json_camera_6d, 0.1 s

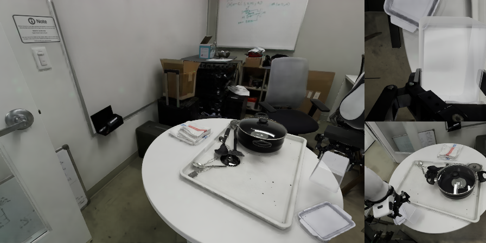R 552 157 648, 1 88 48, -69 -34 64, 75. Camera 593, -1 -89 -46
{"arm": {"position": [0.552, 0.157, 0.648], "rotation": [-0.725, 0.337, -0.601, -0.689, -0.344, 0.638], "gripper": 0.075}}

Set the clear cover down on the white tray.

{"arm": {"position": [0.575, 0.164, 0.713], "rotation": [-0.581, 0.385, -0.717, -0.814, -0.265, 0.517], "gripper": 0.035}}
